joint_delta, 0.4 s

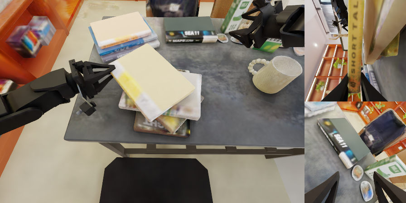R joints -79 62 97 -100 -48 0 14, 646 -251 118, 77 45 -46, 64 -55 53, 60. L joints 29 -62 -63 110 -35 17 17, 475 144 86, 44 -90 0, 0 0 -100, 19. Torso joints 140. Base. Camera 216 26 387, 47 0 -88, 1 -100 0

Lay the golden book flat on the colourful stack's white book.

R516483468524378428543502 L500517492470485518515481
